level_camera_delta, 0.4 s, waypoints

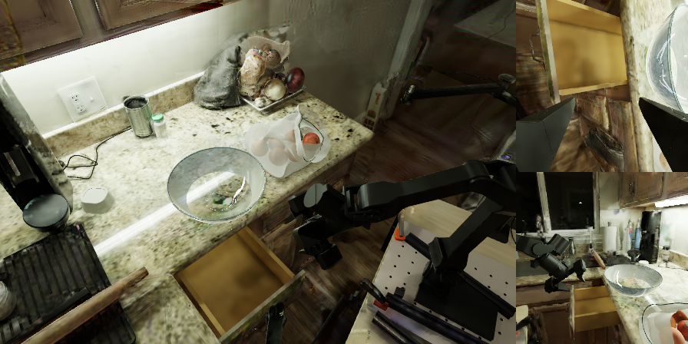R 97 728 470, -57 79 22, -44 -52 73, 76. Camera 825, 0 72 69, 100 0 0

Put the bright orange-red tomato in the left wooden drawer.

R533451641488534494501
